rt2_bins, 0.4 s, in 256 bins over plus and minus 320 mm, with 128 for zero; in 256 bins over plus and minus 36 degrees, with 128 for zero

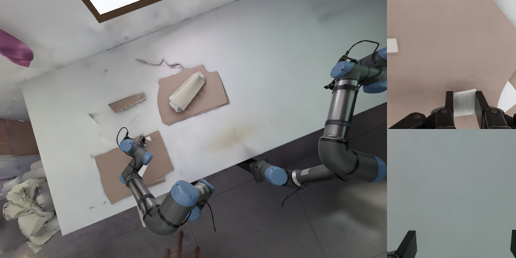R 440 -799 316, 0 0 -100, 57 -82 0, 88. L 530 485 51, 0 0 -100, 82 -57 0, 23. Camera 409 122 1238, 8 -3 -100, -37 -93 0

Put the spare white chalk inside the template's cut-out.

0 128 128 128 128 128 128 0 113 147 124 128 128 132 255
